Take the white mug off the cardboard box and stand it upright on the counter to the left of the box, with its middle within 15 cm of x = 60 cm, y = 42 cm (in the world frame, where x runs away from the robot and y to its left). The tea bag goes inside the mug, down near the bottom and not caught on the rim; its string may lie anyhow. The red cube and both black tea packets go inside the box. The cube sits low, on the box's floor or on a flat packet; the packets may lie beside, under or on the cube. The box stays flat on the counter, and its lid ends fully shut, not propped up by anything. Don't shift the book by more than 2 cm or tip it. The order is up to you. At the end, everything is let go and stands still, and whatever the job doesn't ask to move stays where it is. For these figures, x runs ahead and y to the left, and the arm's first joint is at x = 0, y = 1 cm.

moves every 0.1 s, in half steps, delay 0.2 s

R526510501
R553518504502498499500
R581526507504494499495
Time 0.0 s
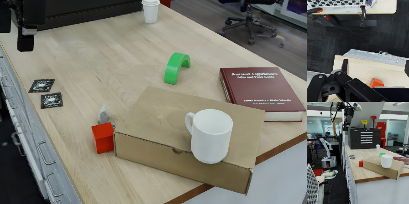C536 R450559367479596480436502577088e399494282

R603532507505490496495
R610534509505486496500
R610532511506484494492
R611528513506484494492
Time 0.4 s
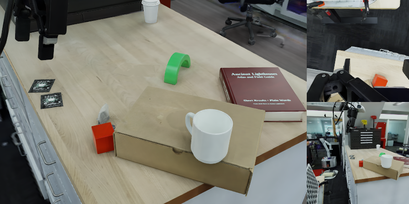C536 R460564367480596481435501576083e402494284

R611524513506482494493
R583514510504486494500
R583514510504486494493
R589516510506484494493
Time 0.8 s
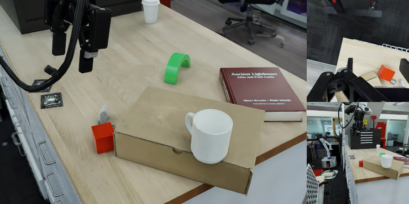C536 R473569368483597483430500571075e407494289

R602520510508482493494
R582514508506486494500
R586518507504486494492
R591520510506484494492
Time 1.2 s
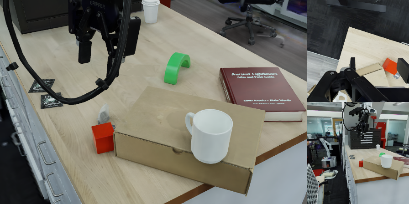C536 R484572369486598485425499567068e412494292

R602522512506482494493
R584516508504486494500
R588518508504486494492
R593520511506484494492
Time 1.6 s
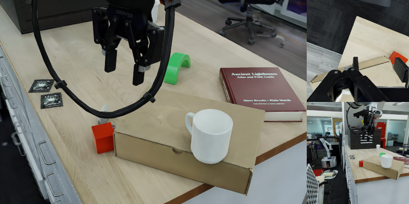C536 R494576370488599488422498562060e416495295

R604522511508482493493
R584516508504486494500
R587518506504486494492
R593520509505484492492
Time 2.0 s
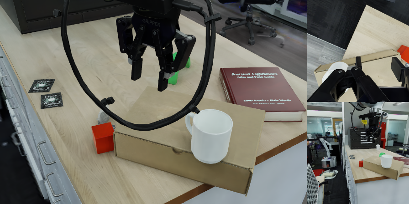C536 R506580371491599491418498557052e422496299

R604524511505482492492
R583518506504486494500
R587522506504486494500
R593524509506484494500
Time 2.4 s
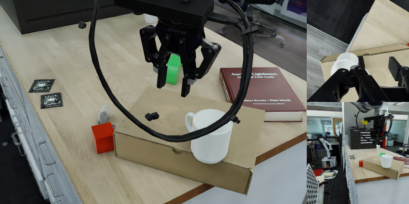C536 R515583372493600493415498552044e427498302

R604526511508482493500
R583520510506486494500
R583522510504486494500
R577522512507486495500
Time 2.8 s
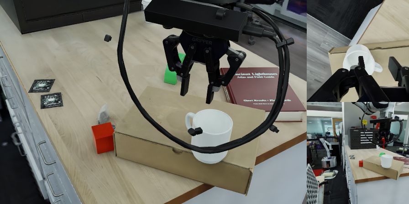C536 R526587372496600495411499546044e433501305

R575522513507486495500
R571520513507488495500
R560516512506490498500
R547516513506492498500
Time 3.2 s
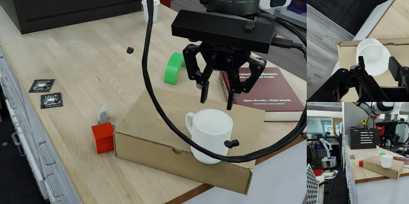C536 R536592373499600496409500541044e438504308

R536516512506494498500
R529516511506496498500
R527516509506496500500
R524514508506496500500
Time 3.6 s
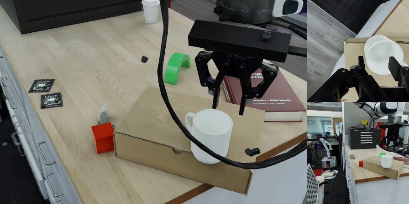C536 R539594373499600497408501539044e441505309

R526514508506496500500
R524514508506496500500
R522510509506496498500
R519504510506498498500
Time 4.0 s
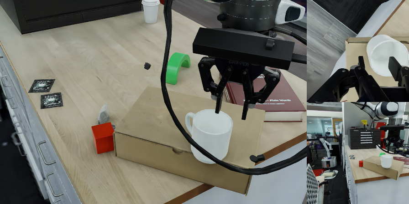C536 R541597373499600497408501538044e442506310

R516500509506498500500
R514496508
R514496508
R514496508
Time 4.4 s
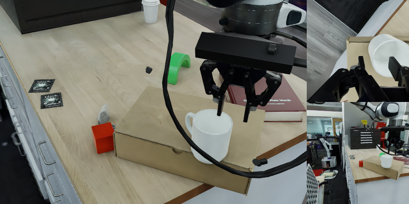C536 R541598374500600498408501538044e443507310

R513498506
R510500503
R505502502
hold
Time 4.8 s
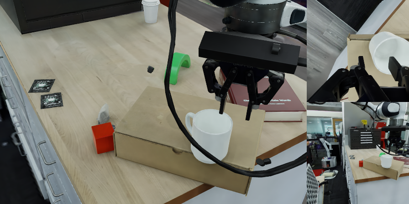C536 R543597374500600500407500537044e444507310

hold
hold
hold
hold
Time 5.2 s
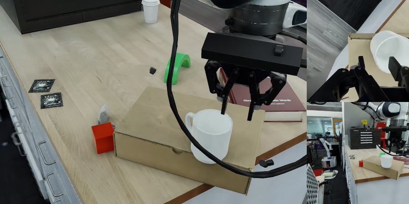C536 R543598374499600500407500537044e444507311

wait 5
R497518503
R493536505
R492558507
R490574508
R491580505
R492574501
R491556499
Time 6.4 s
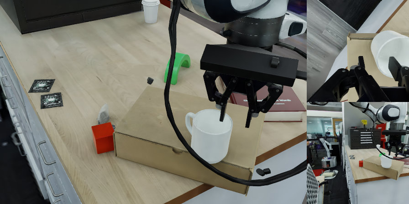C536 R543606376500600500407500537044e446509312

R491534499499502498460
R491516499499502498460
R491504499499502498460
R490502497500502500468
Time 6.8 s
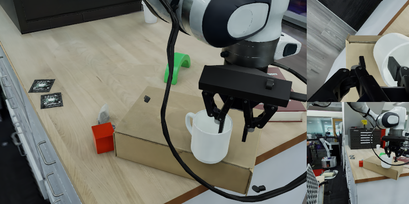C536 R544612376500600500407500537032e447510313

R490502495500502500477
R490502495500502500486
R492502495498502501494
R494504494498502501494
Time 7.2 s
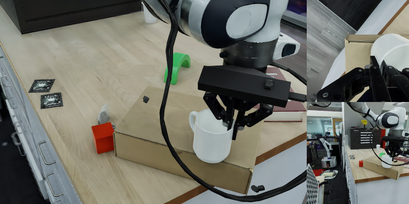C536 R543612376500600500407500537006e447510313

R494504494498502501494
R494502494
R494504494
R494504496
R494504496
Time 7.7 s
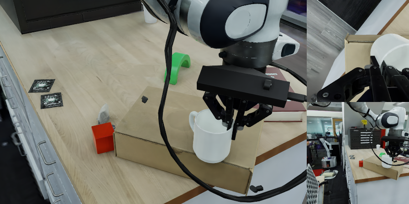C536 R543612376500600500407500537006e447510313

R494474496
R494444496
R497444497
R499448496
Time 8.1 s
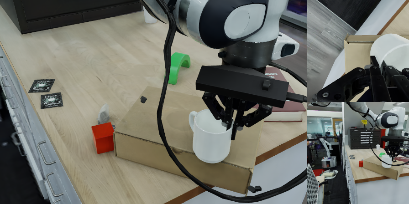C536 R542612376500600500407500538006e446509313

R504456499
R506466500
R506470500
R507472502
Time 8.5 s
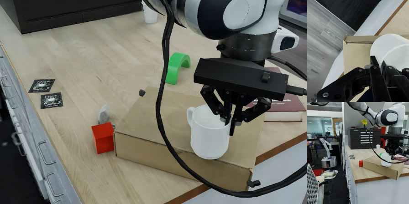C536 R541609375499600500407499538006e445508312

R507472502
R510478503
R509486501
R507496502
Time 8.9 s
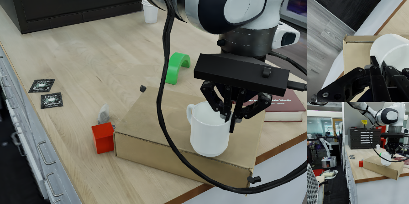C536 R541606375499600500407499538006e445508311

R504504501
R504506501
R503508501
R503508501
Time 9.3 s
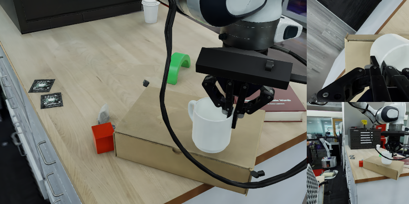C536 R542605375499600499407500537006e445508311

R503506501
R503506501
R503502503
R503500503
R503498503
hold
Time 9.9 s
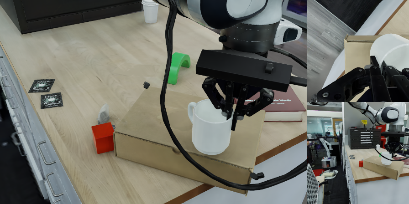C536 R542605375499600499407499537006e445508312

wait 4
R480500522
R463500545
R446498567
R433498578
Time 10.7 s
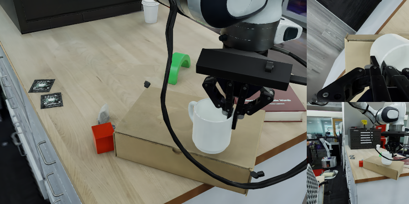C536 R541605377499600499407500538006e445508312

R430496577
R449496553
R451494548501502497494
R449494548
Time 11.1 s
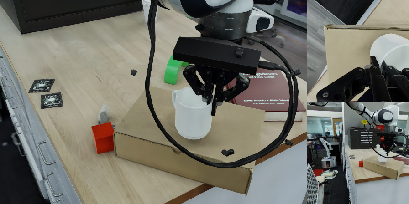C536 R532605390499600499407499537006e443508315

R441492560
R449492548
R449492553
R448492555
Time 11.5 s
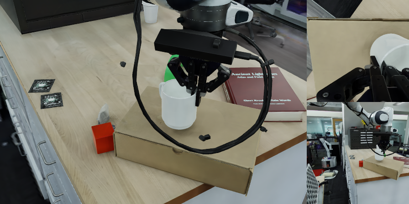C536 R524605398499600499408500538006e441508317

R442492564
R455492551
R452494556502502499494
R451496558
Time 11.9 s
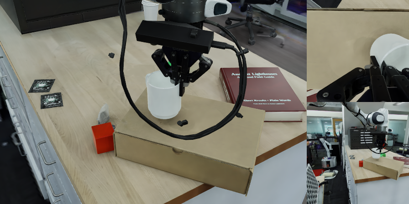C536 R516605406500600499408500538006e439509319

R446500567
R456502554
R455504557
R454504559498502501494
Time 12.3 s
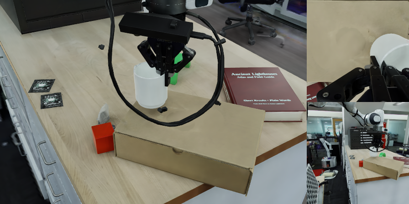C536 R509604415500600500408500539006e437509322

R446504567
R455504552
R452510556
R454514559
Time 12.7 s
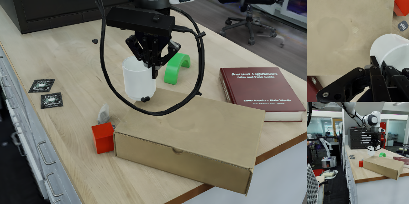C536 R501605424500600501408500540006e437511325

R449520565
R460516553
R460528555498502501494
R463536556
